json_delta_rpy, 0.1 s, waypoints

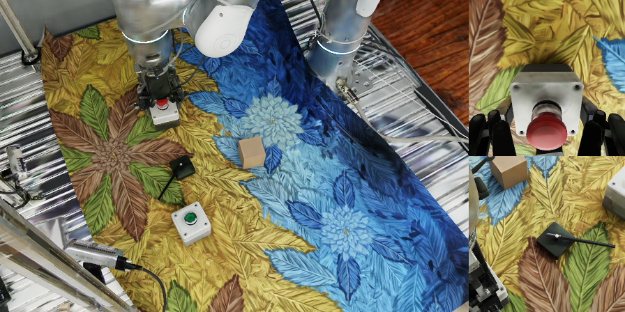R 492 -76 48, 0 0 -100, -98 19 0, 72. Camera 641 545 987, -24 -39 -89, -88 47 4

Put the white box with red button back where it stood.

{"arm": {"position": {"x": -0.1, "y": 0.0, "z": 0.0}, "rotation": {"roll": -0.1, "pitch": 0.3, "yaw": -0.1}, "grip": 0.36}}
